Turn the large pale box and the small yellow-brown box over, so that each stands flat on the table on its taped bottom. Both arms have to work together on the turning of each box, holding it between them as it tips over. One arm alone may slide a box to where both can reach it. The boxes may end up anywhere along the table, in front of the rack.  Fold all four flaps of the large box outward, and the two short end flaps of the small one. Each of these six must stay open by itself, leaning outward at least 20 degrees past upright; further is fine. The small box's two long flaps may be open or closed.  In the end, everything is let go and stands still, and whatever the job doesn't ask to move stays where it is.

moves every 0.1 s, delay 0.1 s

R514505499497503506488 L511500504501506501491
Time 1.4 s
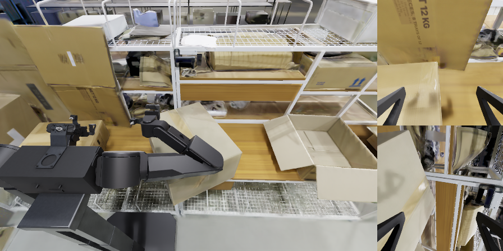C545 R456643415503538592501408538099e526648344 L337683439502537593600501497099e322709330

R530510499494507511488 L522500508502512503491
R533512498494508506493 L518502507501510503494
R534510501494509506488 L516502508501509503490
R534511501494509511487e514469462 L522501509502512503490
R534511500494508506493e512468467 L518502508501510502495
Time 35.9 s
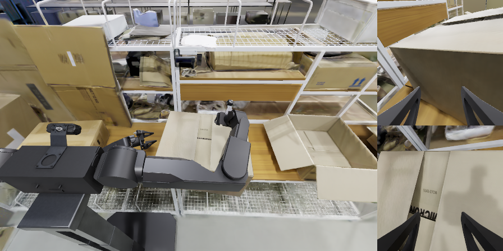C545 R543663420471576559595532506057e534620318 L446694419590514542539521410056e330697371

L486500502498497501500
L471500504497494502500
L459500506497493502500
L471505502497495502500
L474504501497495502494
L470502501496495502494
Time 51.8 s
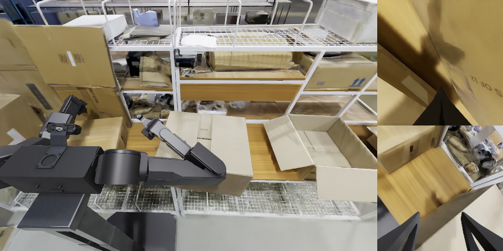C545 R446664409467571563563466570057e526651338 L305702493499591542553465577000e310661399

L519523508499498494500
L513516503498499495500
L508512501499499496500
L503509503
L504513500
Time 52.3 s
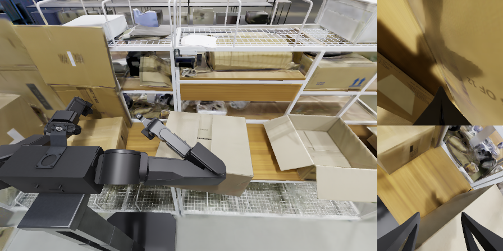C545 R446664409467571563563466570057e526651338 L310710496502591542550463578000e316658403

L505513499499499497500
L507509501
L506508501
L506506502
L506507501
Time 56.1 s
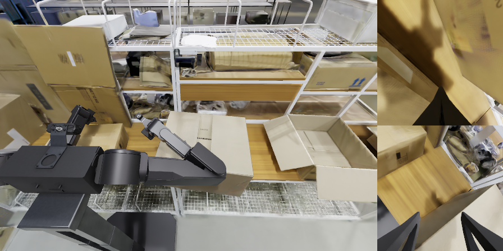C545 R446664409467571563563466570057e526651338 L326704473510591540552461575000e311680386

L488488501501499504500
L493501499499499503500
L493502498499500503500
L493503498
L492504498
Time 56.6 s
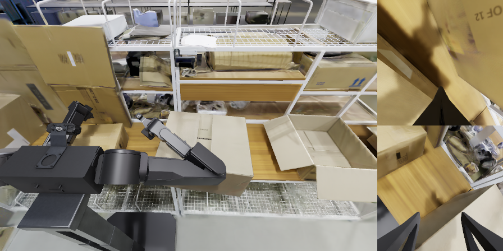C545 R446664409467571563563466570057e526651338 L325700474509590542553460575000e309676388

L492502499
L494501499
L497501499
hold
hold
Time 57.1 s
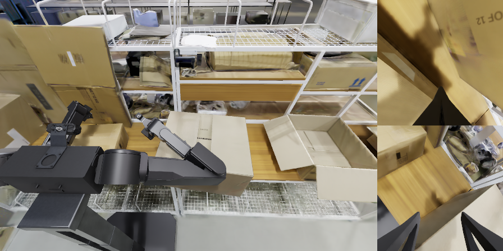C545 R446664409467571563563466570057e525653338 L323700474507591542553461575000e308676388

hold
R497505499499500501500e499504500
R489518496497500504500e493518499
R477537490494501507500e484537497
R465557479489501511500e475555489
R456566469487502514500e466565479
R453568461485505516500e459568465
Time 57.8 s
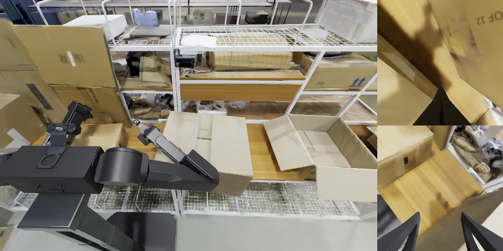C545 R436677406461569561568476570057e518666336 L323700474507591542553461575000e308676388

R450564453484506516500e453565453
R453556449485508515500e449557444
R457546450485509514500e450544440
R465537454486509511500e455531442
R474527464489507508500e463520453
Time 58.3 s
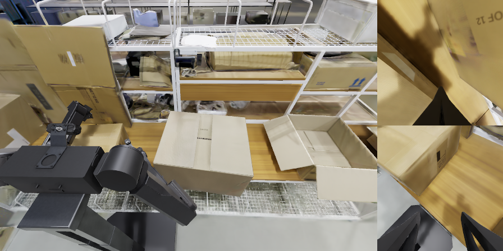C545 R411701385450568555580510559057e495694315 L323700474507591542553461575000e308676388

R485519475492505504500e478509468
R495513488495502501500e491503485
R499508494
R501508496
R501508496
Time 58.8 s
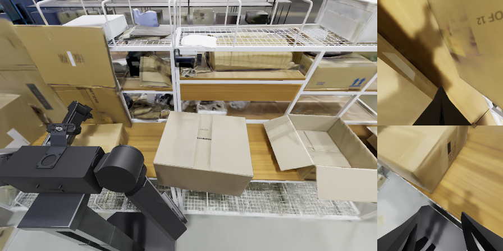C545 R407704380450568554581516556057e486698305 L323701474507591542553461575000e308676387

R501508496
R501508496
R501506496
R501503498
hold
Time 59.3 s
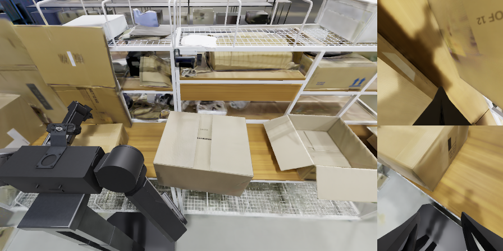C545 R407706379450569552581517555057e486698305 L323701474507591542553461575000e307676387

R498505506501501500500 L488500491502504501514
R495509512502502501500 L476501482504507502509
R494512516502502502500 L465501476506508503507
R496507511 L478496486505504501500
R497506514502501501500 L484492488506505500505e476498480
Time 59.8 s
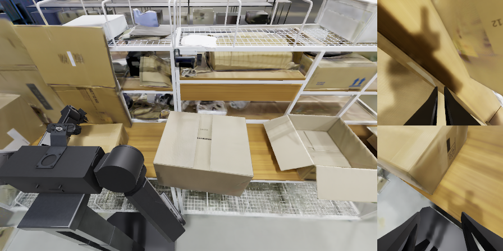C545 R406710382450568554582519554057e484699305 L311704466506590544562463569008e298679377

R495504520504502502500 L483492486507509500506e471497474
R494507523503502502500 L465494478506509505505
R497504516 L477498484503504502500
R497504516503501501500 L484495488505504500508
R495504518504502502500 L484493486507509500508
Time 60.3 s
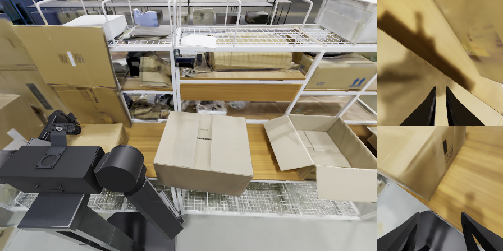C545 R404714388448564557583520553057e482701307 L303703461511586549572459556016e286679364

R494508522503502502500 L470496477506508502505e474495463
R496503516 L474496484503503502500e479492475
R497504517503501501500 L478493487504504502508
R495504519504502502500 L482492487507509501508
R494508522503502502500 L471498477506508502505
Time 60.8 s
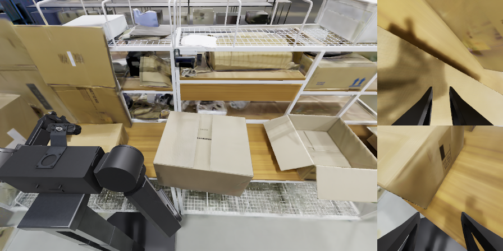C545 R402718394448560560583521551057e480702309 L292703453516582554580457541027e277677352

R496503516 L475497484503503501500
R497503516502501501500 L479494488504504501508
R495504519504502502500 L480495486506508501508
R494507523504502502500 L465500476505507502505
R497504516 L474499485503503501500
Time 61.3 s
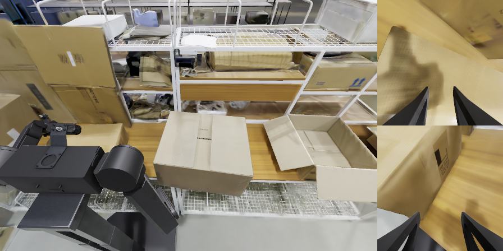C545 R400722399447557563584522550057e477704312 L282703445520579558586458528034e271674340

R498503517502501501500 L474499486503502501508
R495503520504502502500 L476499484505507501508
R494506524504502502500 L462502475503506502505
R496503516 L470502485
R498504517502501501500 L473501486503501501508
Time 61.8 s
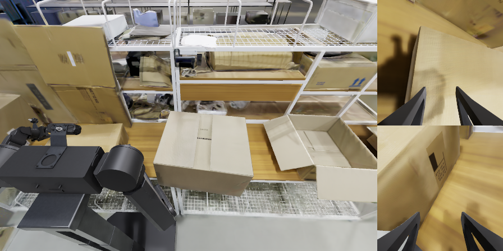C545 R398726406447554566584523549057e474705316 L268704435523577559591460515041e265668329

R495503520503502502500 L475500484506506501508
R494506523504502502500 L463503475504506502505
R496502517503501501500 L471501485
R498505516502501500500 L475506486502501500507
R496504519503502502500 L479511484505507501507
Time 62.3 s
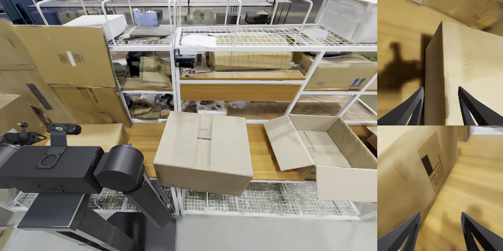C545 R396730411447550569585523548057e471706319 L260704429530572562593463498050e262663323

R494506522503502502500 L468518476504505501500
R494507519503501501500 L470525479503503501500
R496509518502501501500 L478531483502502501500
R496509517 L486535485502503500500
R496509515502501501500 L493537488502502500500
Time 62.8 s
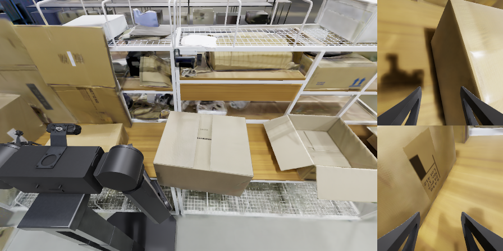C545 R394736417448547571585525546057e468707323 L249716419535570562593468483054e262662323

R496507514 L497539491502501499500
R496509512 L504542491502502497500
R498503511 L503529496501500497500
R498502510 L502526498
R497502509 L504525500502501499500
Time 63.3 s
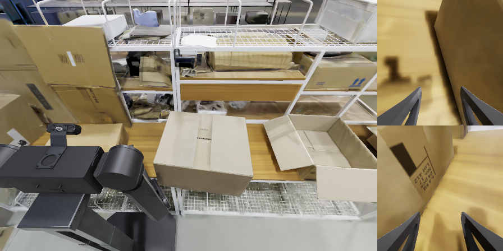C545 R393741420448545572585525546057e466708325 L247731414536569562593471478054e263665328

R497504509 L506528500502501497500
R497502509 L506526499501499497500
R497500509 L505521501500498497500e507509513
R496500509 L507517503
R496499508 L508512508503497496500
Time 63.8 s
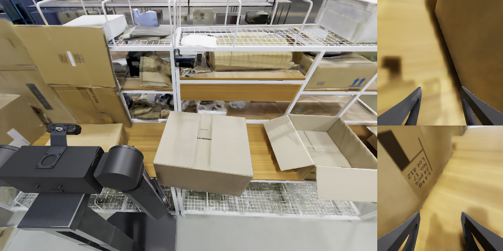C545 R394745421448546573586525545057e466708326 L247740412538569561593471476054e264666333

R496498508 L507511506502499498500
R496498508 L508512503
R496498508 L509510506
R496497508 L509511505
R496496508 L510511505
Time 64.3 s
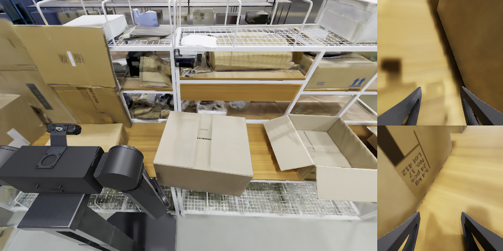C545 R393747421449546573586525545057e465708327 L247744412537568563593472476054e265667337

R496495507 L509508505
R496494507 L509506505
R496493507 L508504506
R496493507 L509503507
R496493507 L508503506
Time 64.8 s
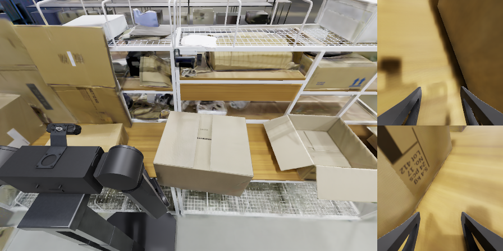C545 R393748422448546573586525545057e465708328 L248746412537568563593471477054e266667339

R497494506 L509502507
R498497502 L507502506
L503500503
L501498502
L499498502
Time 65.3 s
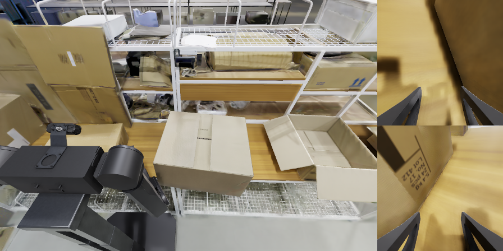C545 R392746423448545573585524546057e465708329 L250747413538568563592470476054e266668340

L500499501
hold
hold
hold
R495499500 L505500501
R489499499 L511500502
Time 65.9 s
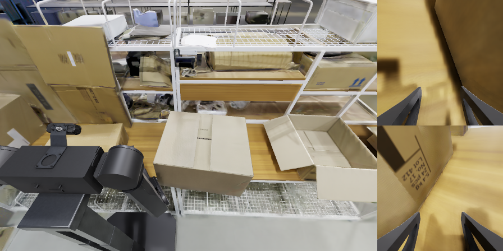C545 R392746423448545573585525546057e464708329 L249747414537568563593470478054e267668339

R485499499 L517499503
R488501499 L518500502
R493503500 L514498504
R498504500 L508497503
R497503500 L507497502
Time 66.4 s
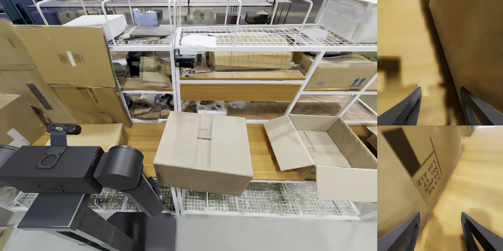C545 R386745422447544573585526546057e460709329 L255747415538567563592470477054e268672333

R495502500 L508499501
R492502499 L511500500
R491502498 L512500501
R493502498 L509499501
R494502497 L509499502
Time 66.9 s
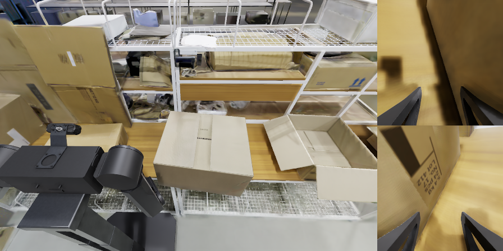C545 R386746423449544574586525545057e459709330 L255746415536568564593471478054e269673331

R494502497 L509500502
R494502497 L509500502
R494502497 L510500501
R494502497 L509500501
R494501497 L509500501
R494501497 L509501502
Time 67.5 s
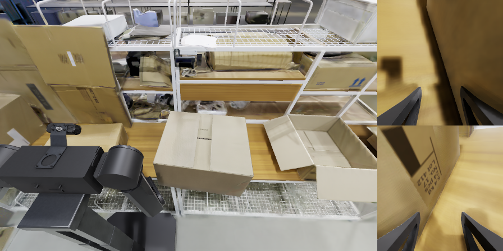C545 R386746423449544574586525545057e459709330 L255746415536568564593471478054e269673330

R494501497 L508500502
R494501497 L508500502
R494501497 L508500502
R494501497 L508501502
R494501497 L508500502
R494501497 L508501502
R495501497 L507501502
R496501497 L506501502
R497490495502499500500 L507492500502503499500
R497479493503499500500 L507481499504503499500
R497469491505498501500 L507470501508504499500
R495461488507497502500 L505466502508505500500
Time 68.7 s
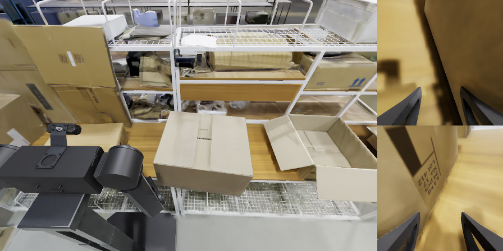C545 R387743424451545575587522544056e460709329 L257743414538565565592469477054e268673328

R495456485507496502500 L503457503510505501500
R494451483507496502500 L502450503511505502500
R494446483508496502500 L504448502511506501500
R495447482509496502500 L504449502511506501500
R496448481509495501500 L505448502511506502500
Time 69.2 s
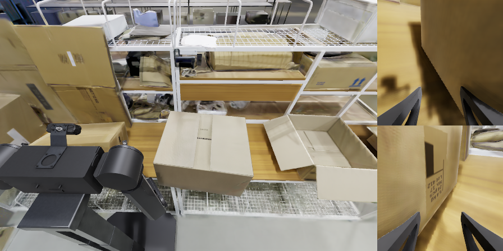C545 R388722421450537579587515548056e463709326 L258723414543552574590471468053e266669317

R496449481508495501500 L505449500511506502500
R497448481508496502500 L506449500511506502500
R497448481508496502500 L507449500511506502500
R498449480508496501500 L508450498510506502500
R499449479508495501500 L509449498510507501500
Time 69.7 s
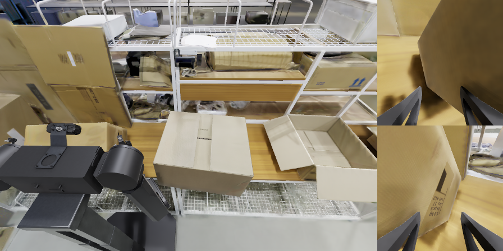C545 R389701417449530581586508551056e466708325 L259702412547538580588475460053e264664309

R499453479508495501500 L510452498510507502500
R500456480508496501500 L511457498509506503500
R502464479506496501500 L512463494508505502500
R503468477506497501500 L514469491506505502500
R502480482504497500500 L512479495503505502500
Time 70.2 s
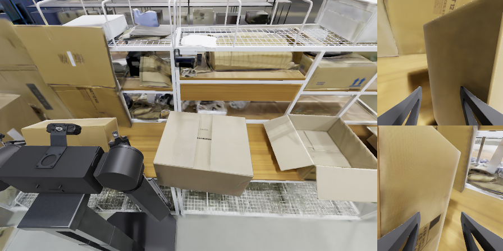C545 R391685411447523582584502554056e467707325 L261686408550528582586480453053e263660304

R499491487501497501500 L509486501502504502500
R499499490 L508491503501504502500
R498499491 L507491503501503501500
R498499491 L507491503501503501500
R498499491 L508492503501504502500
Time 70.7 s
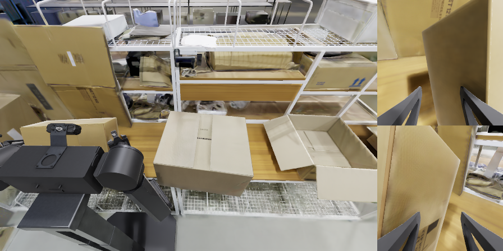C545 R391683410447522582584501554056e468707325 L262685408551527582586481453053e263660302

R498499491 L508492503501504502500
R498499491 L507493503501504502500
R498499491 L507493503501504502500
R498499491 L507494502501503502500
R498499491 L507494502501503502500
R498499491 L507493503501503502500
R498499491 L507492503501503502500
R498499491 L507492503501504502500
R498499491 L507492503501504502500
R498499491 L506493503501503502500
R497499491 L507494502501503502500
R498499491 L507493502501503502500
R498506491 L506500503501503502500
R498513492 L506507504501504502500
R498523492 L506513505500503501500
R498528493497498499500 L505518505
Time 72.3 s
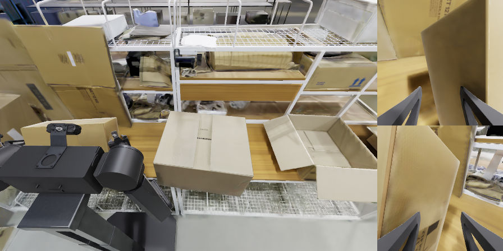C545 R391684410447519583584501554056e469707324 L262688408551527581586482452053e263661304

R500522504496500501500 L507512518497502500500
R501515516495501502500 L507506532495502500500
R500509517497501502500 L507505527494503502500
R496504521499501503500 L504508526493502503500
R496503523498502504500 L504508531493501502500
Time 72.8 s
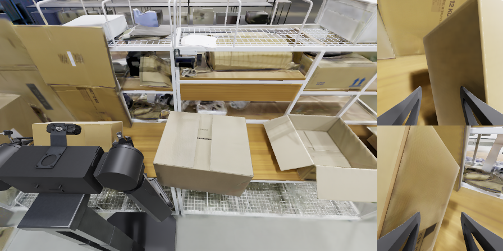C545 R393692416450523583586505551056e469707325 L264691418551530580586480453053e263663312

R497502521498502503500 L505508527493502502500
R498503521499502504500 L505510525493503502500
R497505523499502505500 L504511530493502502500
R497504520499502504500 L504511526494501502500
R497507519499502504500 L504513524494501502500
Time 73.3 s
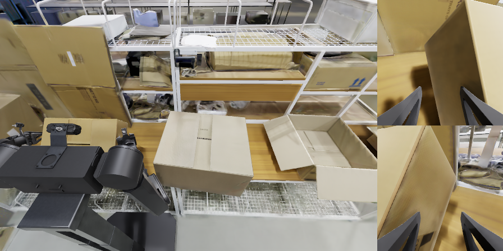C545 R395697429454524586589511544056e465708331 L266695433551540576586476455053e262662328

R498511520498503505500 L505519527492501502500
R499511518498503504500 L505518524494500501500
R499514515498503504500 L505523521494500500500
R499519514497503505500 L505527521492500501500
R499524513497504505500 L506533521490500501500
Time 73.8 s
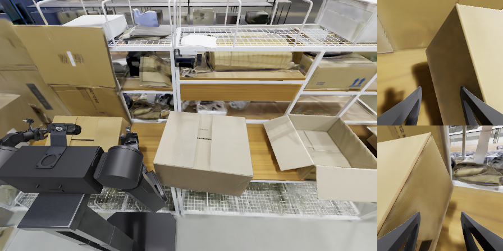C545 R397705437459523588591519538056e462708334 L267703445549549572587475458053e264664341

R500525510497504505500 L506535515491500501500
R498527504496503505500 L504535511491499501500
R498527501497503505500 L505535508491499500500
R498529496497504505500 L505536505491500500500
R498531492496504505500 L505537503491500500500
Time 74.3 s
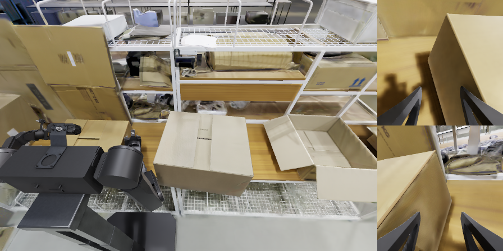C545 R399717442465523591592525529056e459709333 L269717451547559565588473461053e269665353

R510517487497501503500 L491522499494499500500
R522500485499499500500 L477505495497498500500
R527490488 L472499494497497501500
R526474480504501495500 L476481485496494504500
R521463470504501491500 L485464475496492506500
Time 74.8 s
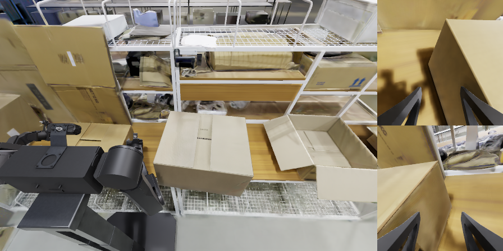C545 R403718437465525590592526529057e461709328 L266719452547562563588468466054e269663355

R516448463507500491500 L495449466500498510500
R513445463508500492500 L499435473502498509500
R513446464508500492500 L501430477503498509500
R513448463507499492500 L502435477502498509500e487482459
R513448462507499491500 L502443474500497509500e489482464
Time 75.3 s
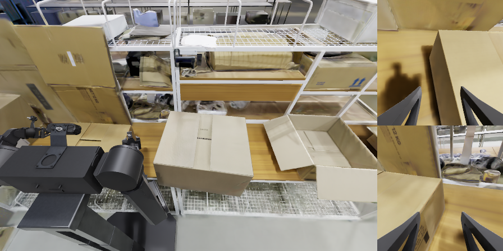C545 R406695421468523592595507531057e466708320 L267697438536569563593476473054e262662332

R513447463508500491500 L504442477501497507500
R511447462507499492500 L502441476500497508500
R512447462507499492500 L501439478501497508500
R511465475505499496500 L501460487501499506500
R507485487 L499481497501500505500
